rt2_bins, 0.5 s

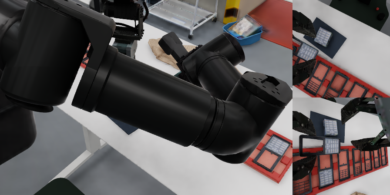R 417 -72 62, -2 60 -80, 100 -3 -5, 54. L 381 22 92, 1 0 -100, 87 49 1, 59. Camera -182 -559 763, 55 49 -67, 67 -75 0

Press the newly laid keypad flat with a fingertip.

0 138 94 128 105 125 59 149 121 124 128 128 130 182 95
